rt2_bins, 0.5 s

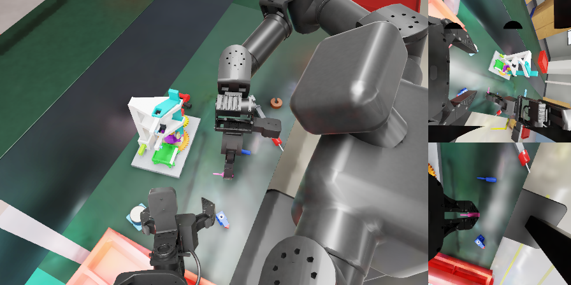R 249 -46 61, -7 23 -97, -37 90 24, 13. L 296 137 191, 40 -58 -71, -82 -57 0, 108. Camera 101 321 886, 25 -46 -85, -88 -47 0

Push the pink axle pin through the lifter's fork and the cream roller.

0 162 108 134 170 143 119 255 128 128 128 128 128 128 0
